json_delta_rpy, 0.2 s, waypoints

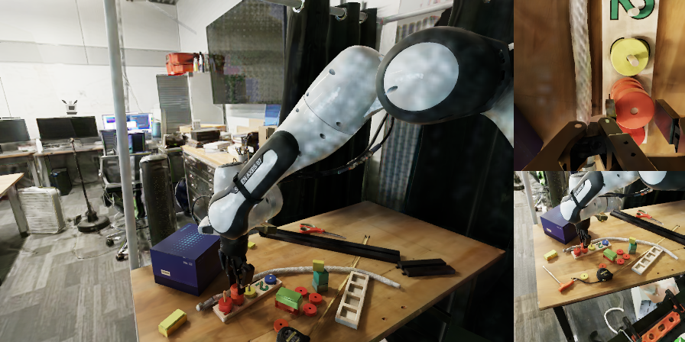R 637 84 60, -1 0 -100, -100 8 1, 35. Camera 136 456 551, 71 -65 -26, -68 -73 -3

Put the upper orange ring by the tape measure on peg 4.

{"arm": {"position": {"x": -1.1, "y": 0.7, "z": -10.6}, "rotation": {"roll": -0.1, "pitch": 0.5, "yaw": 0.1}, "grip": 0.25}}
